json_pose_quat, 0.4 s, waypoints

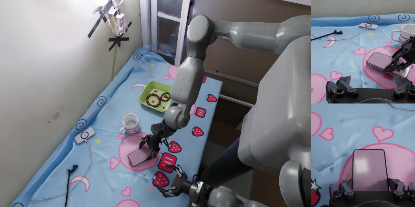R 426 130 33, 35 43 -83, 78 -63 0, 72. L 302 211 129, 82 -12 -57, -15 -99 0, 89. Camera 266 370 979, 19 -49 -85, -93 -37 1
{"right": {"position": [0.426, 0.130, 0.033], "rotation": [0.126, -0.863, -0.412, -0.262], "gripper": 0.072}, "left": {"position": [0.302, 0.211, 0.129], "rotation": [0.033, 0.882, -0.066, 0.465], "gripper": 0.089}}

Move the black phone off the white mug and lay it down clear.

{"right": {"position": [0.424, 0.136, 0.009], "rotation": [0.129, -0.858, -0.423, -0.260], "gripper": 0.058}}
